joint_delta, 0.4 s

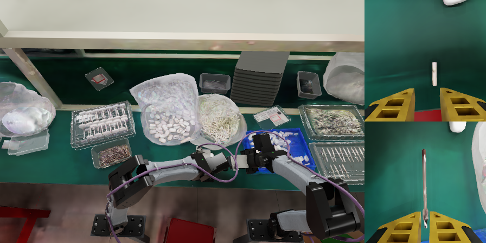R joints 13 81 38 -23 -19 -85, 268 -192 51, 29 40 -87, 92 13 37, 4. L joints -64 110 75 -44 -16 -57, 212 -20 57, 33 -4 -94, -10 -99 1, 20. Camera -115 44 965, 54 2 -84, 3 -100 -1

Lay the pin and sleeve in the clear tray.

R489451481550459410496 L493532512513497493499
